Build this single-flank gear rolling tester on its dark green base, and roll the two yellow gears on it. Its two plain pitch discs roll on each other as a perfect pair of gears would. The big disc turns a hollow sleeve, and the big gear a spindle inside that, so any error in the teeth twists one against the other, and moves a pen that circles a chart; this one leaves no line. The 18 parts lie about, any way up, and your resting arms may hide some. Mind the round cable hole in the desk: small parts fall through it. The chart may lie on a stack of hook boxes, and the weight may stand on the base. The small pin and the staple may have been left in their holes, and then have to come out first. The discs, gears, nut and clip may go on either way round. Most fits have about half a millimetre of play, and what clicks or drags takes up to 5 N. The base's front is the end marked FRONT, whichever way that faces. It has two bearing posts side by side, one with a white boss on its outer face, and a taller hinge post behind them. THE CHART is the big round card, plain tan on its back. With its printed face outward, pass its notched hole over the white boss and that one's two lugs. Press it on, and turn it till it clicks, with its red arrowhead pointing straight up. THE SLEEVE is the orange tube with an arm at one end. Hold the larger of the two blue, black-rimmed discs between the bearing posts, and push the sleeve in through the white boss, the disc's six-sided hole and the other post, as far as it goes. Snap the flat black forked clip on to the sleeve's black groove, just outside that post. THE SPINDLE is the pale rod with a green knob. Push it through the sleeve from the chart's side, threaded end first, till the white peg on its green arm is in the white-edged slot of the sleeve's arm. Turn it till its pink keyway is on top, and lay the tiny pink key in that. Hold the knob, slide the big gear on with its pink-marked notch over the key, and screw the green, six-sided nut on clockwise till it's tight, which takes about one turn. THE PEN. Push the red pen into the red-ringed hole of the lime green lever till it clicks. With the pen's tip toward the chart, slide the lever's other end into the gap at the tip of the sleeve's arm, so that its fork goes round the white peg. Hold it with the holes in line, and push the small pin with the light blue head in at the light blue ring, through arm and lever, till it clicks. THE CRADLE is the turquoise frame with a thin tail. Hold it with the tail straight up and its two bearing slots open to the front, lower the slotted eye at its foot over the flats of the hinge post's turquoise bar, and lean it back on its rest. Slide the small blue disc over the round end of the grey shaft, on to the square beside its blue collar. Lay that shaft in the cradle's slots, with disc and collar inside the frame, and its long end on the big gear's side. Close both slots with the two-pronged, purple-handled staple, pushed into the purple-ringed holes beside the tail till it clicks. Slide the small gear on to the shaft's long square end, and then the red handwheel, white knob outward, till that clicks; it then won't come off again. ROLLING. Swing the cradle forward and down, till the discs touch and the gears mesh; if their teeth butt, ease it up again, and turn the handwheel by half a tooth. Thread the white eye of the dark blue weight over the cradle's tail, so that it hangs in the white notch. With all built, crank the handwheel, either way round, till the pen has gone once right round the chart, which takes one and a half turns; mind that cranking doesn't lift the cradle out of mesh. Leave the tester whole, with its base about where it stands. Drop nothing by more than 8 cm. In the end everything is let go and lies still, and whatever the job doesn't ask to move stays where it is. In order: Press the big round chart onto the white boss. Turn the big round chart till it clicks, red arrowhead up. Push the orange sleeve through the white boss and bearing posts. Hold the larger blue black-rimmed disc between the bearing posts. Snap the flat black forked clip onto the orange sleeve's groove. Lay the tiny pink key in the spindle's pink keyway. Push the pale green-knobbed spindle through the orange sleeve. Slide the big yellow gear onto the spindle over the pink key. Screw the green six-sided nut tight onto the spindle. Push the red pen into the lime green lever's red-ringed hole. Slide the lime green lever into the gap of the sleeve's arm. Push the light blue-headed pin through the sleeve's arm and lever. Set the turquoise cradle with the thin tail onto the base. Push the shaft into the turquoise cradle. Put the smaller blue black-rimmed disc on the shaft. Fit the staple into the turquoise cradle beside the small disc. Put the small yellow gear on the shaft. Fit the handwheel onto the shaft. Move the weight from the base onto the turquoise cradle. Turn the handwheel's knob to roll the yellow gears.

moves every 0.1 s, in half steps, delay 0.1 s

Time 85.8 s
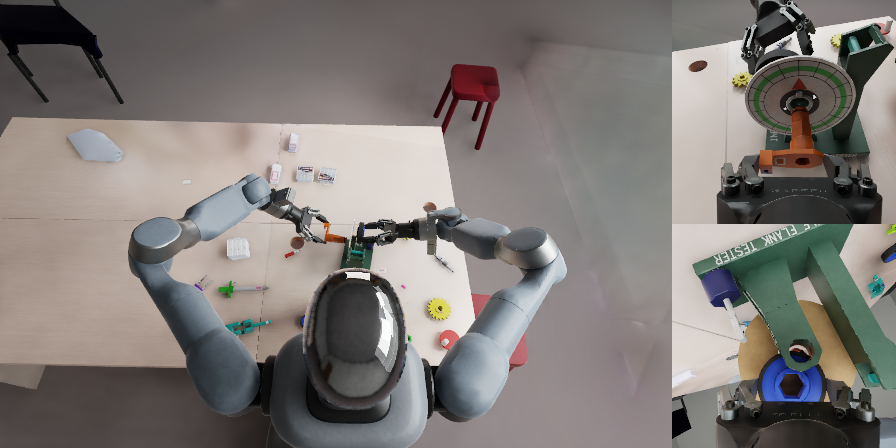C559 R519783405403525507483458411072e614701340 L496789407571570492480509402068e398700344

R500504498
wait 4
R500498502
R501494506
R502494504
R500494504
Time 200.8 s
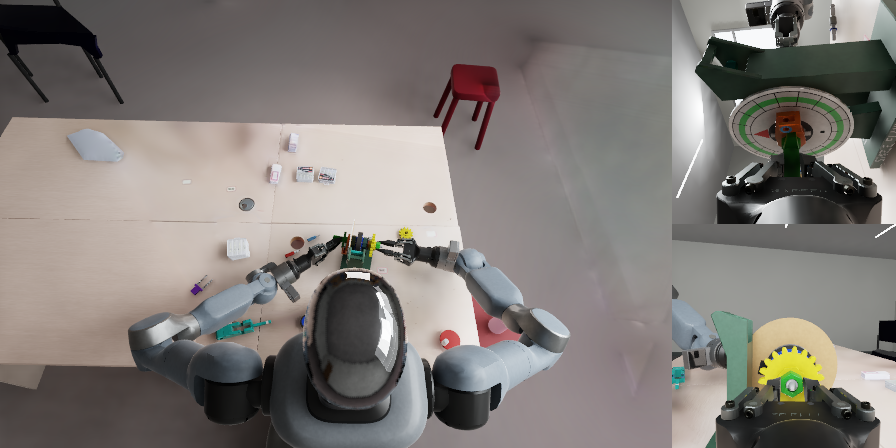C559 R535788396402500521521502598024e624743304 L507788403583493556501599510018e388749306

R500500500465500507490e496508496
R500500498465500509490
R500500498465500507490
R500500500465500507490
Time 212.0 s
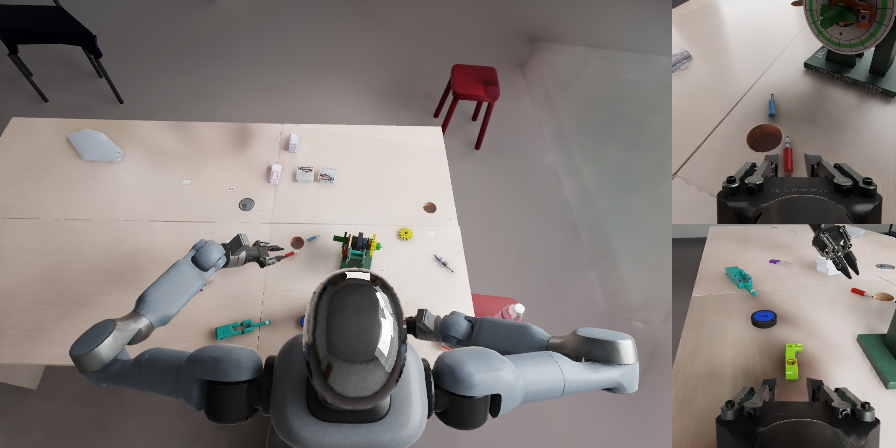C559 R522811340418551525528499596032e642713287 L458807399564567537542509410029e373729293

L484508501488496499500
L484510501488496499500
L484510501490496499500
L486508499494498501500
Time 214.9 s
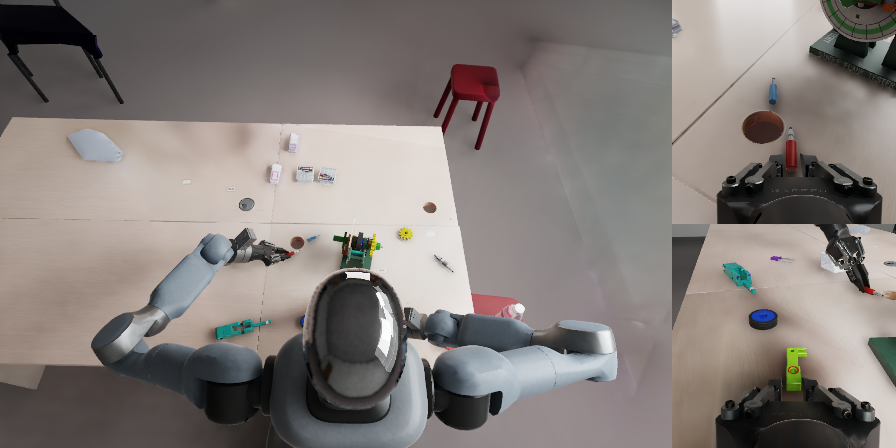C559 R513816343417551524527499596021e639721293 L461816402564571530543499410020e378737300

R498502502500500500486 L502502500500500500490
R498502500500500500486 L500500500500500500490
R500500500500500500486 L502500498500500500490
L502502498
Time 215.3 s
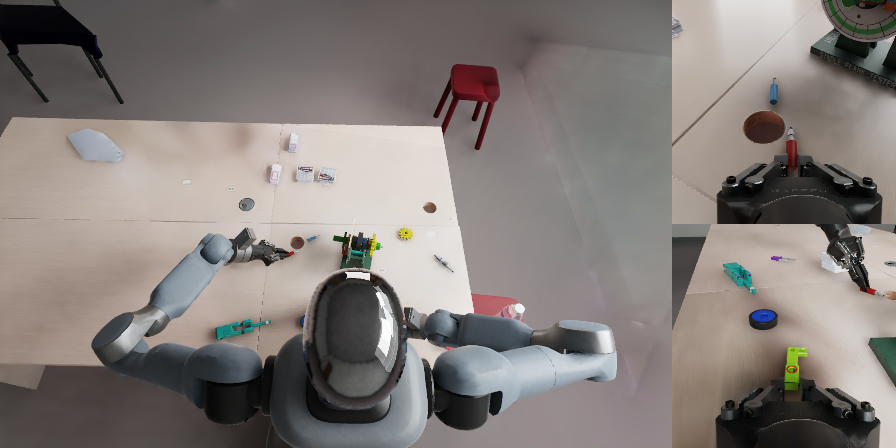C559 R513816343417551524527499596016e639721293 L461816402564571530544499410011e378737300

L500502500
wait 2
L502470500
L504440500502502502490
L504446504
L519452514512514505490
L531454515515526509490
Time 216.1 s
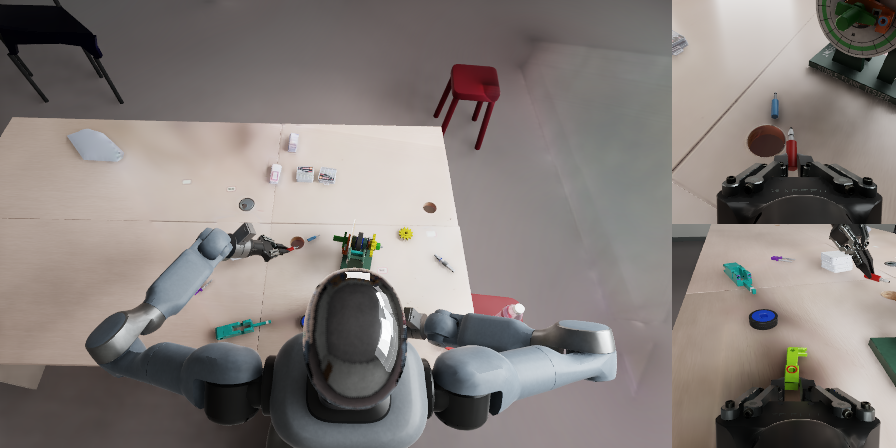C559 R513816343417551524527499596016e639721293 L462809403563572530541502409011e377734300

L542444524521532510490
L538450526521532512490
L536456519519530514490
L536454521521530512490
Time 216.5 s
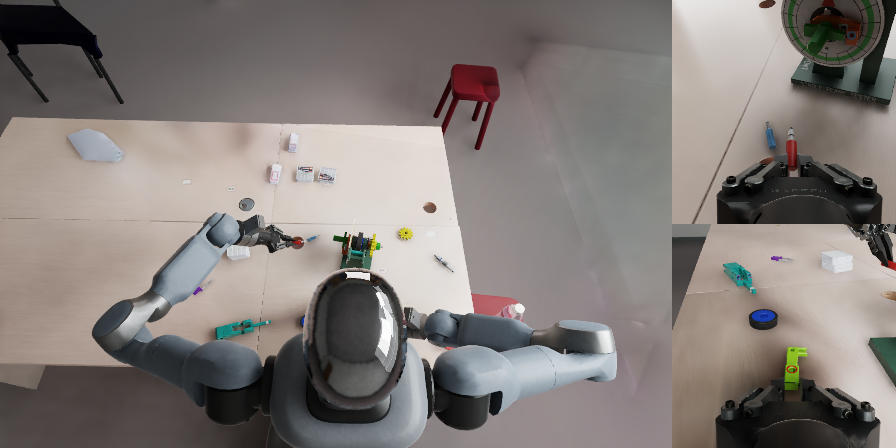C559 R513816343417551524527499596016e639721293 L469800406562574525519517403011e379733308

L535454515521530512490
L533456509519530512490
L532456503519532512490e514498527
L532456501521532512490e514498525
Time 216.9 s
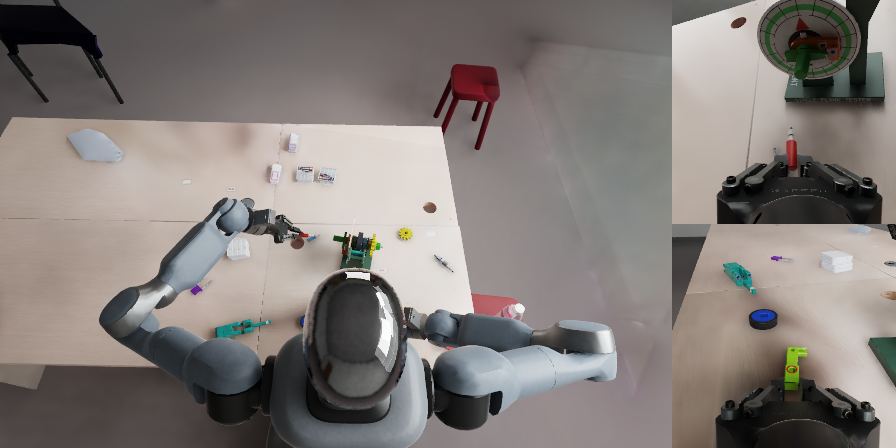C559 R513816343417551524527499596016e639721293 L475792408560577522495531405011e382731315

L531452495521530512490
L529452489521530512490
L530456483521532512490
L528458480519532512490
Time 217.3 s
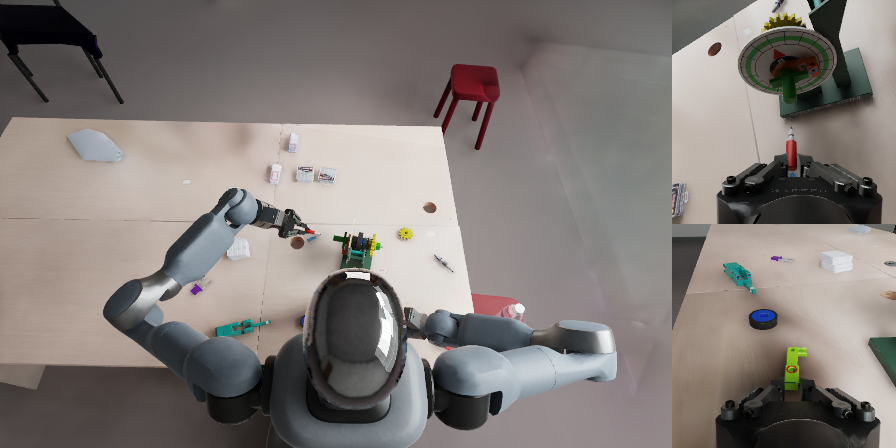C559 R513816343417551524527499596016e639721293 L481783407558579520471543415011e384729319

L528456479519530512490
L526454476521530514490
L527456472521532514490
L529456473521532512490
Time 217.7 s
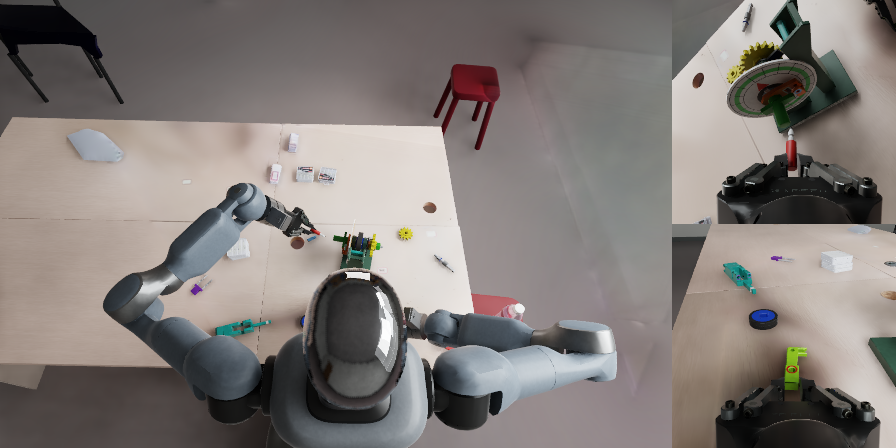C559 R513816343417551524527499596016e639721293 L486775402554582519449550430011e384726322

L527456470521532512490
L525456468521532512490
L525456468521532512490
L523458466519532514490
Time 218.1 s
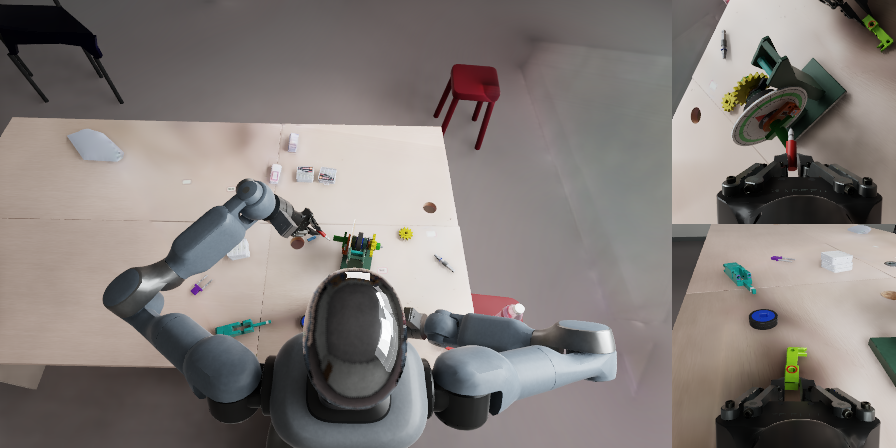C559 R513816343417551524527499596016e639721293 L491767396551584519430553452011e385723325

R500472502 L523456466519532514490
R500444502 L525456466521532512490e500458518
R491424509496498502490 L521460470519528512490e497454514
R487424515492494503490 L515464471517526512490
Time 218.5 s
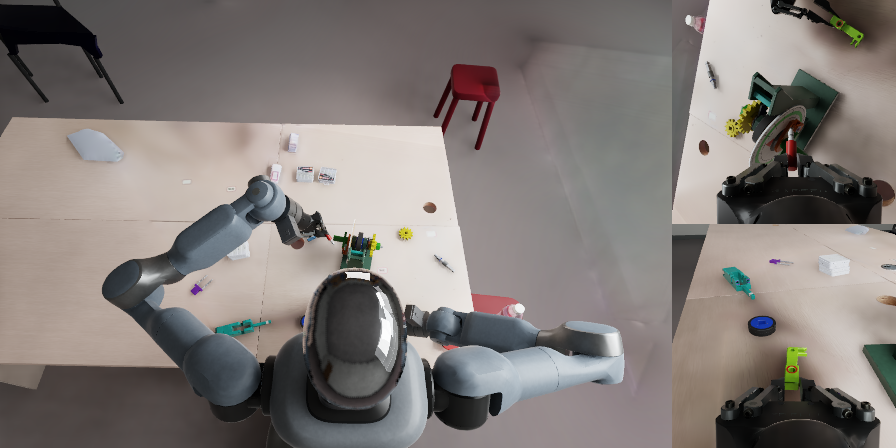C559 R514810343418552523527500596016e640718292 L495759389547586519417550477011e386718329

R490434519494494501490 L514472477513520509490
R494438524492496499490 L516474477513520507490
R490432523486494501490 L514472475515522507490e499456508
R489428527488494501490 L514470477513520509490e497448508
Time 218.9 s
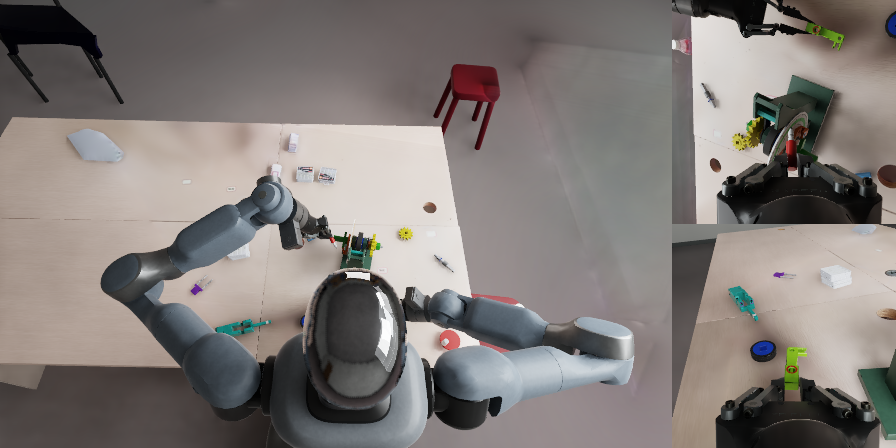C559 R512798346417554516524508597016e641713291 L498754384544587521411546495011e387713331

R491430529490494501490e500500504 L512470477513520509490
R490430525488494501490e497504508 L514470475515522509490
R490434525488496501490 L512472475515522509490
R491436527488494501490 L516470475515522507490e503450508
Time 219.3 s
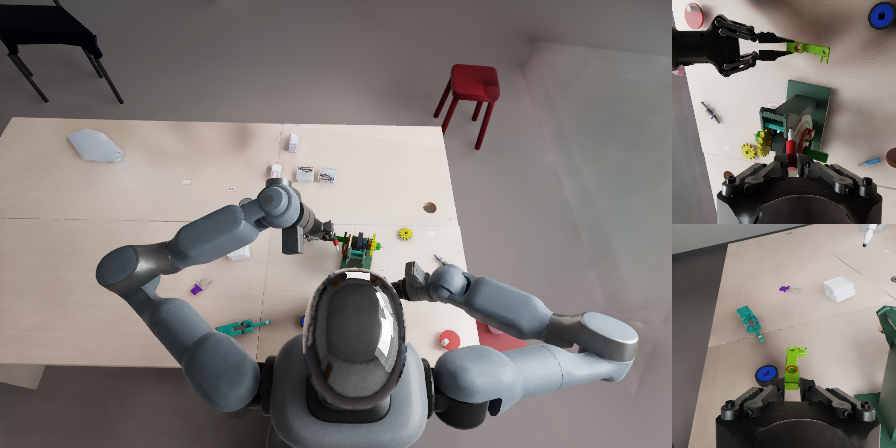C559 R511784351417555507520518596016e641712293 L501748379541588523409539513011e387705333

R491432529488494501490 L516468475515522507490e501442506
R493434531490496499490 L510470477513520509490
R491434529490496499490 L512472477513520509490
R491434529488494501490 L514472475513520509490
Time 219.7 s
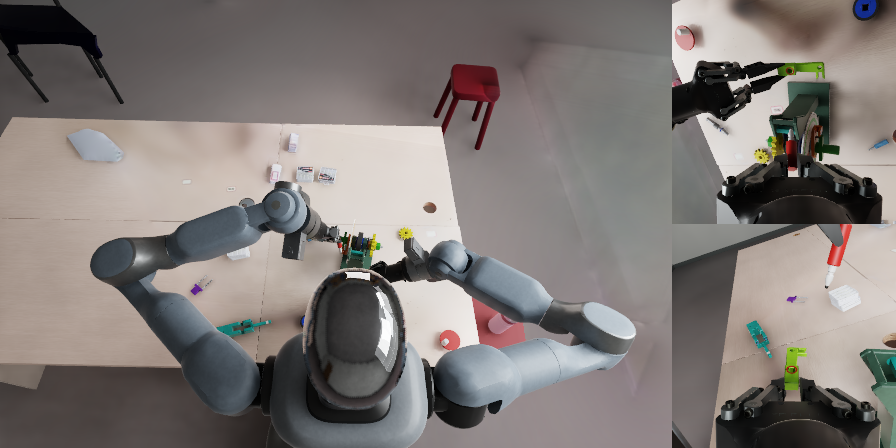C559 R509771355417555498517528595016e639711299 L504742375540588525410532530011e388696335

R493438528490494501490 L514474475513520509490e506444503
R498462522 L509480487510512505490e499444494
R497470516496498500490 L500492496
R495470512492498499490
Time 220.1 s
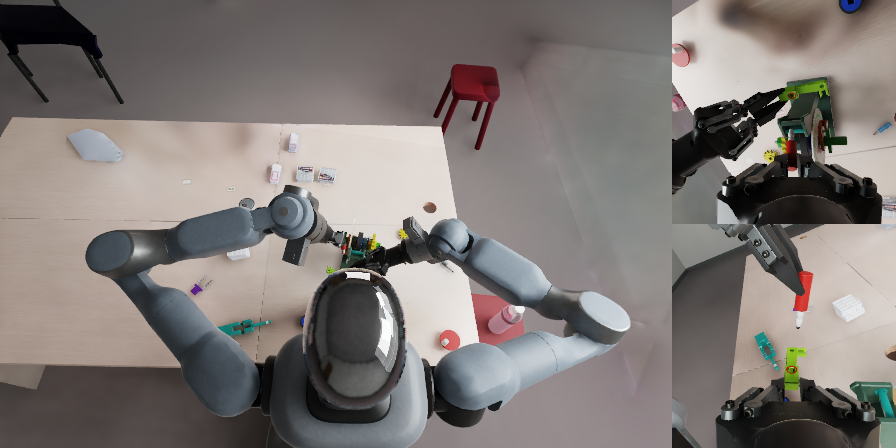C559 R509761360417555492514534593016e638710305 L506738371538588528413525542011e390688336

R495466516494498501490 Le495476491
R497472512e494476520 Le495470489
R497478510496498500490e496470520 L498496502
R497486508
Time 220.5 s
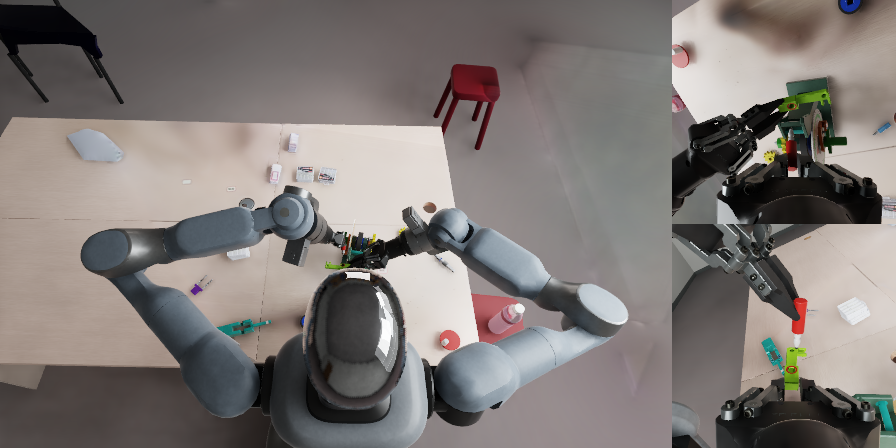C559 R508755361417555489512538592016e636708308 L506738371538588528412524542011e390685335

R497488508
R498490504496498502490 Le497474490
R498488504e497474514 Le497470490
R497488506e497466512
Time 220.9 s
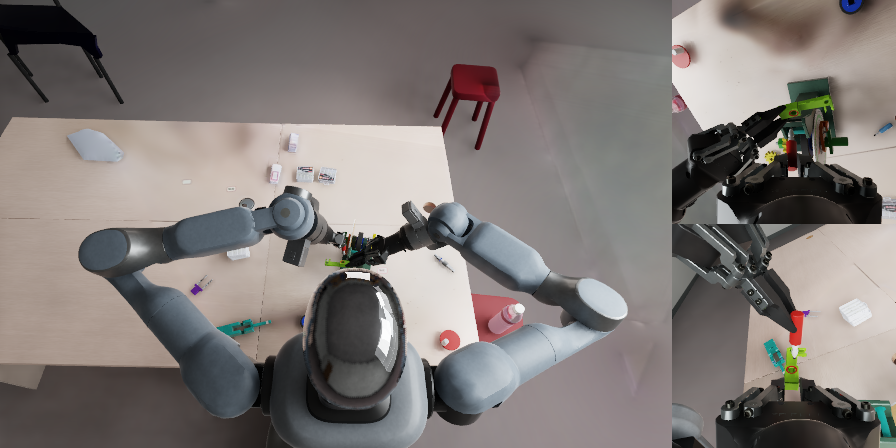C559 R508753362417554486511540591016e636706310 L506738371538588528413525542011e389683334

R499490506500500498490
R500494504
hold
hold
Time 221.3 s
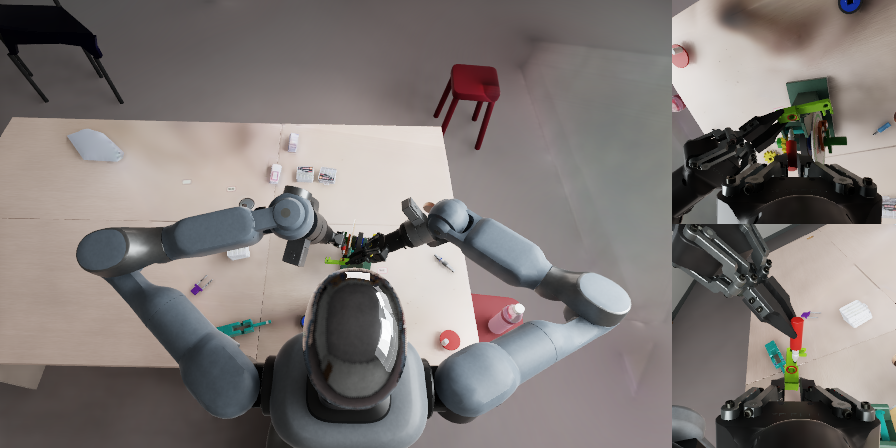C559 R508751363417554486512540591016e635702312 L506738371538588528413525542011e389682334

hold
hold
hold
hold
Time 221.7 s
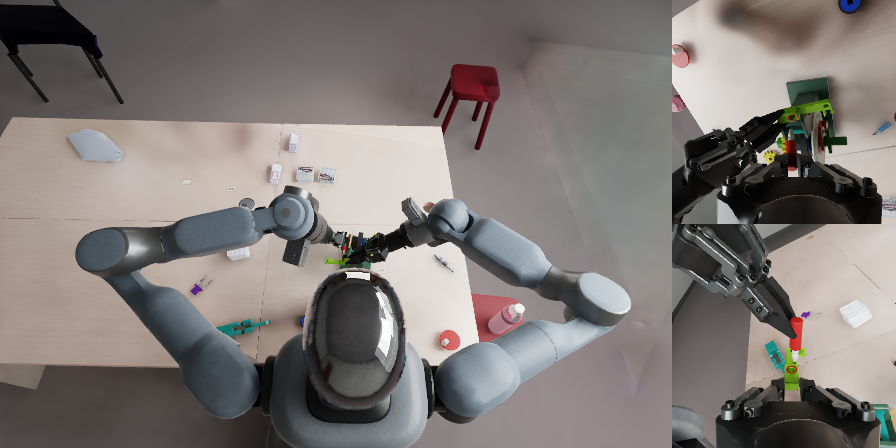C559 R508751363417554486512540591016e635702312 L506738371538588528413525542011e389682333

L497510494500508496490
L495518487501514494490
L495518487498510496490
L501512490
L500508496
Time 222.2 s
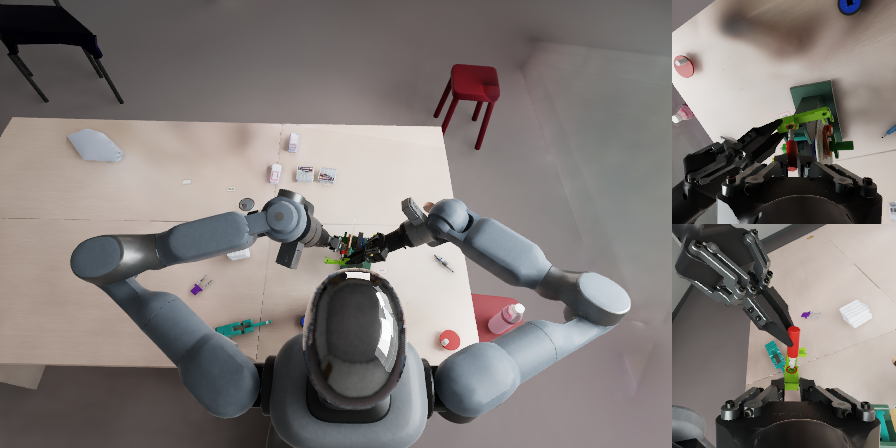C559 R507751363417554486512541591016e635702312 L505741369542587525416527547011e386685331

L500506496
L500506496
L500506496
L500506496
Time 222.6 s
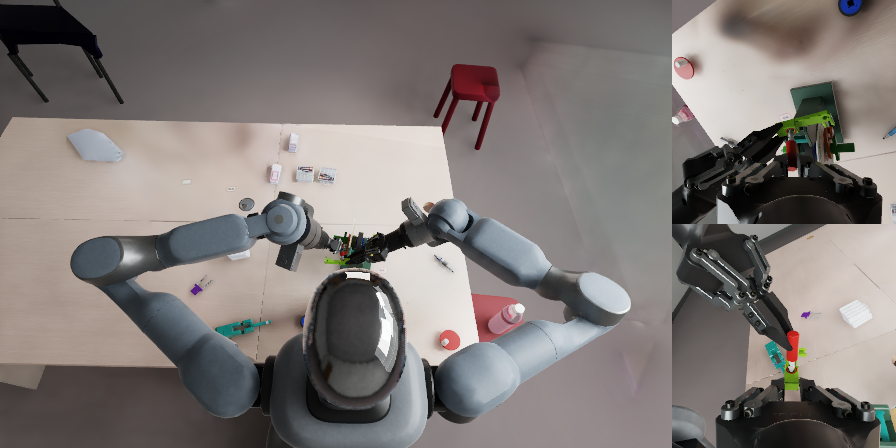C559 R507751363417554486512541591016e635702312 L505742368543587525416527548011e386686330

L500508498
L500508498
L500508496
L500508496
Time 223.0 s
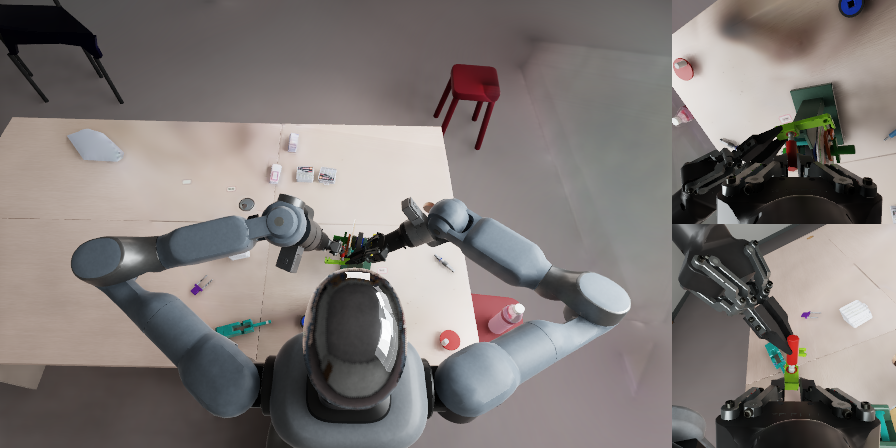C559 R507751363417554486512541591016e635702312 L506743368543587525416527548011e385686330

L500508496
L500508496e500492498
L500508496e500490498
L500508496
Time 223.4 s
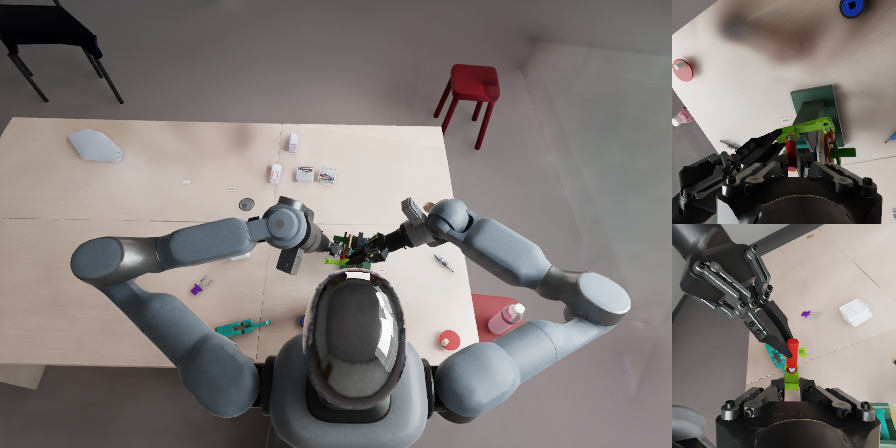C559 R508751363417555486512541591016e635702312 L506745367543587525416528547011e385686330

L500508496
L500508496
L500508496
L500506496
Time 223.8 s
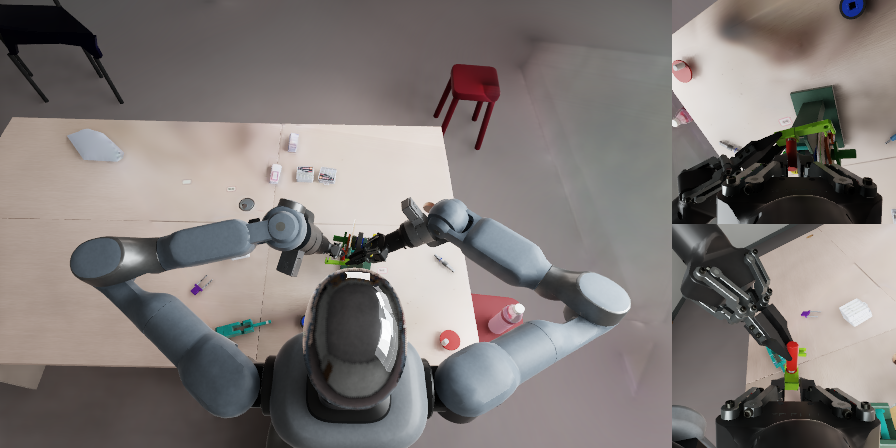C559 R508752363417555486512541591016e635702312 L506746367543587525416527548011e385686330

L500504498
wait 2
R498500500500500500514
R498500500500500500506
hold
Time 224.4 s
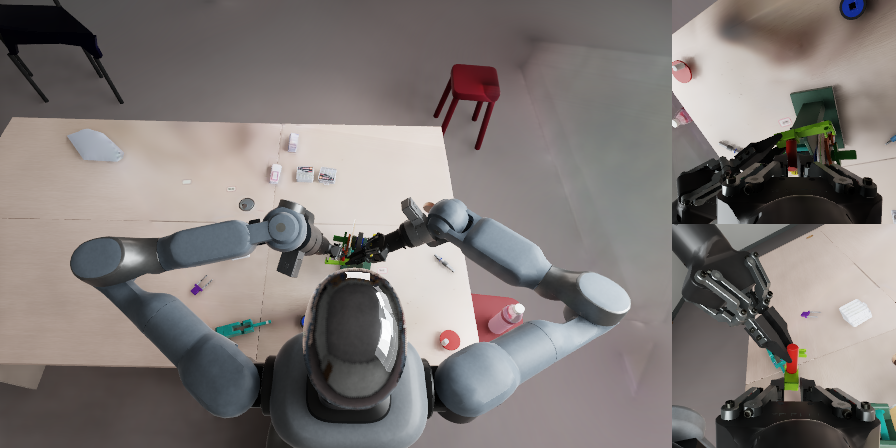C559 R507751363417555486512541591019e635702312 L506746366543587525416527548011e385686330

hold
hold
hold
R500502500501506514500 L498500500499494488490
R500500500504514526500 L496502500496486474490
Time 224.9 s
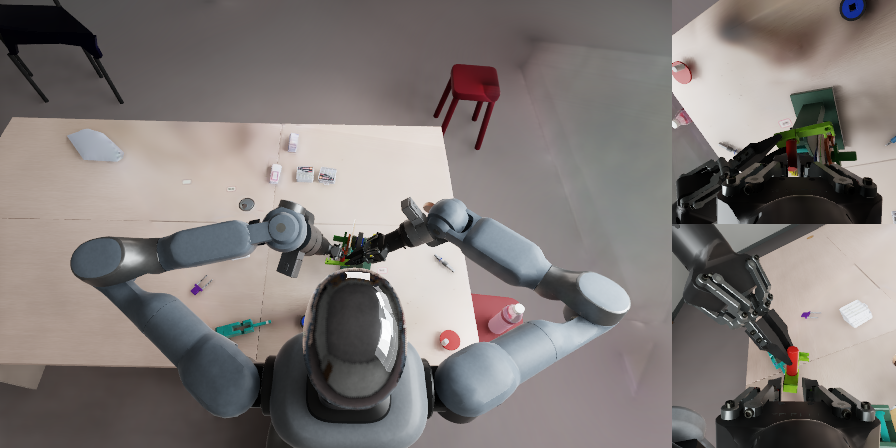C559 R507751364416553487511540591021e636702311 L506746366544586525417529547011e384687328

R504508496503516528500 L490506497495484469490
R501504492503514530500 L493506493495484469490
R501506492501516530500 L495506493495484469490
R503510492501516530500 L495508493495484469490
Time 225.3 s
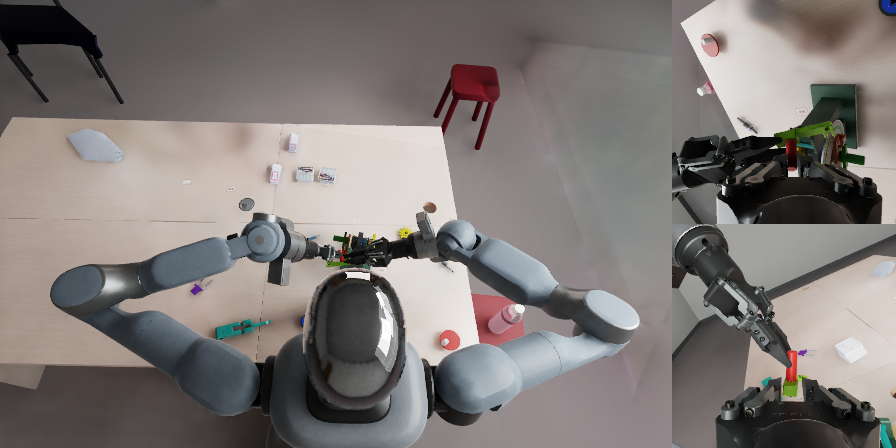C559 R507750365406533499513539591021e639706302 L505747367559575529420549536011e375694316

R501508492500508518479 L497508494496490484490
R501510494498502504479 L497506494
R500500498500500500486
R500498500500500500486
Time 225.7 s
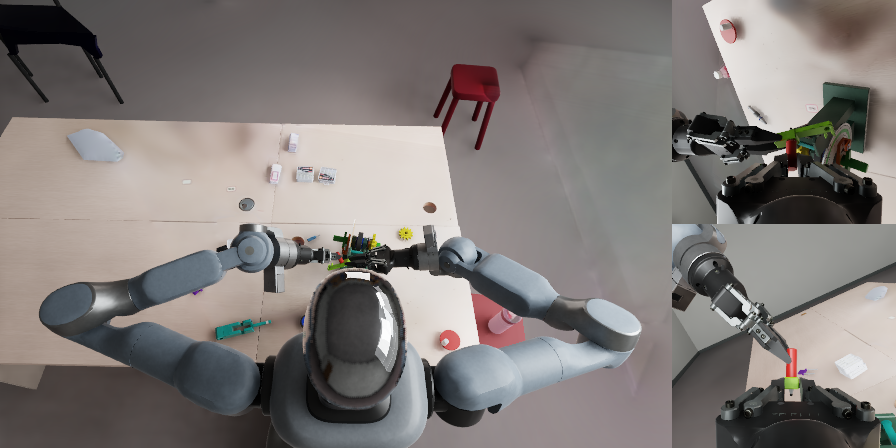C559 R507751363403523504513540591016e640707298 L504748366565570531424557530011e371698308

R500498500500500500486
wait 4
L502500500500502500514
L500500500500500500509
L481480492500500500506
L461460482
L452476516512508503510
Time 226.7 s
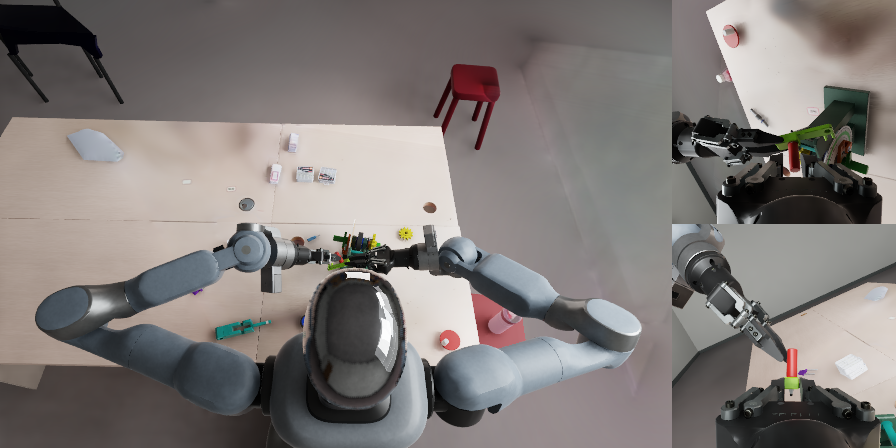C559 R507751363403523504513540591016e640707298 L503747364565570529424558530019e371697306

L452502544519516508510
L464512537509508507507
L476524540507508507500
L480540546513516507500
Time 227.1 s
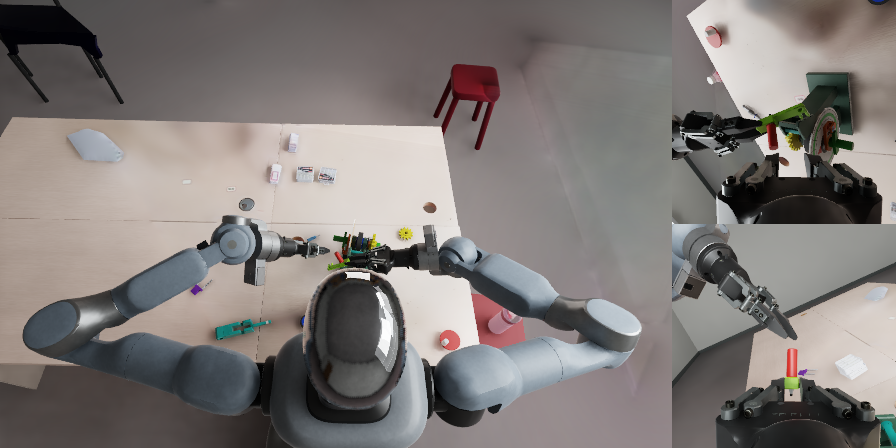C559 R507751363403523504513540591016e640707298 L494744369565569531425552541028e368697299

L475550558513514507500
L475556552511512507500
L477558548511512507500
L478562546511512507500
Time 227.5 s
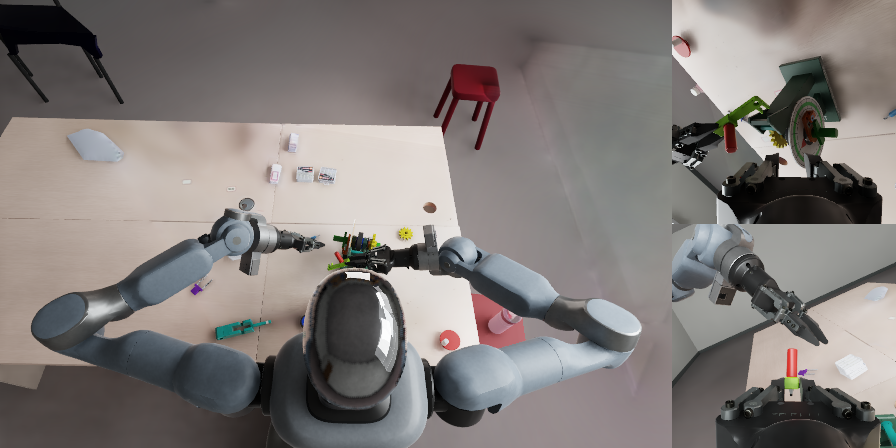C559 R507751363403523504513540591016e640707298 L491752379565569531428542556028e369699301

L483540529506506505500
L483542529504506504500
L484552539509512507500
L478566544509510507500
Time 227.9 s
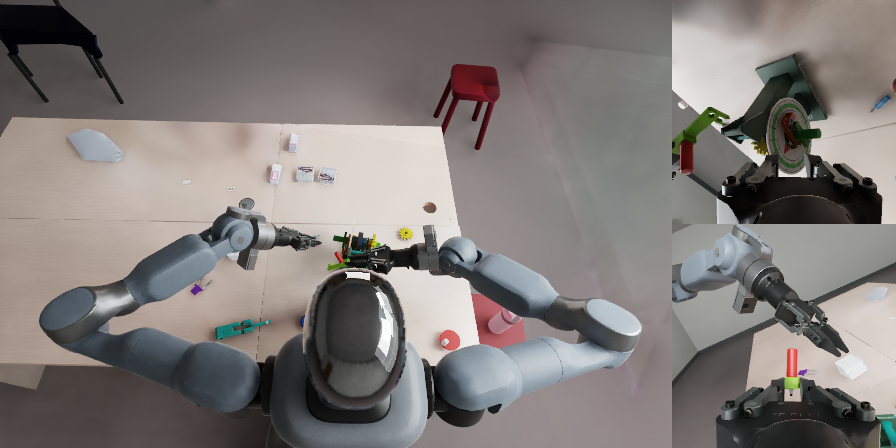C559 R507751363403523504513540591016e640707298 L488762387565570531433534566028e370702305

L483542529506506505500
L483544527506506505500
L485552537512510505500e510494523
L478568540509510507500e511496529
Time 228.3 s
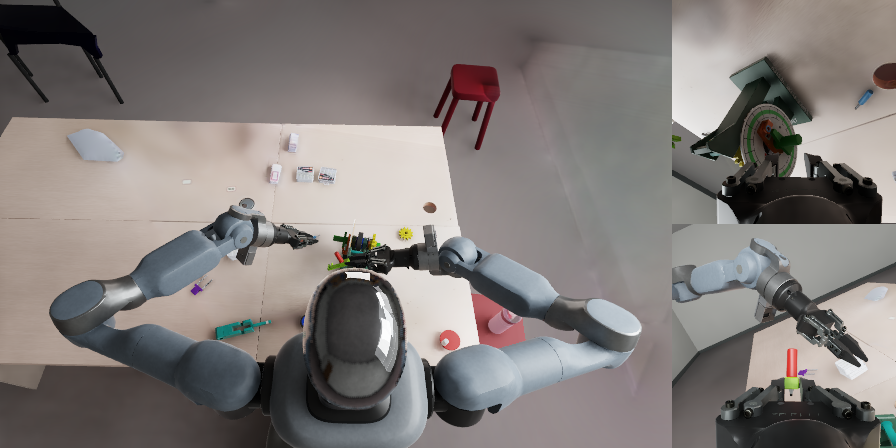C559 R507751363403523504513540591016e640707298 L485772393565569531437527573028e372703308

L481544528505506507500
L483540531508506505500
L483554535509510507500
L476570538509510507500
